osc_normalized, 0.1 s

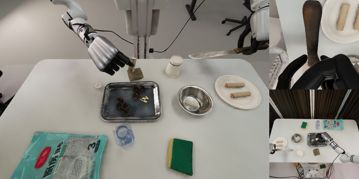R 436 -29 183, -22 92 -34, 85 35 40, 20, tips -32 95 116, -51 112 136, -39 71 78, -49 76 61, -64 78 50. L 318 403 147, 1 -32 -95, 100 7 -1, 23, tips 20 95 119, 42 117 141, 33 73 79, 47 77 69, 61 81 58. Camera 719 7 469, -53 -6 -84, -5 100 -4

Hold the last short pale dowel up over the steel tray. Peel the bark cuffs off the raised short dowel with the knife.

[-0.018, 0.015, 0.016, 0.092, 0.067, -0.004, 1.00, 0.000, 0.000, 0.000, 0.000, 0.000, 0.000, 0.000, 0.000, 0.000, 0.000, 0.000, 0.000, 0.000, 0.000, 0.000, -0.041, 0.073, -0.133, -0.029, 0.000, 0.038, 1.00, 0.000, 0.000, 0.000, 0.000, 0.000, 0.000, 0.000, 0.000, 0.000, 0.000, 0.000, 0.000, 0.000, 0.000, 0.000]
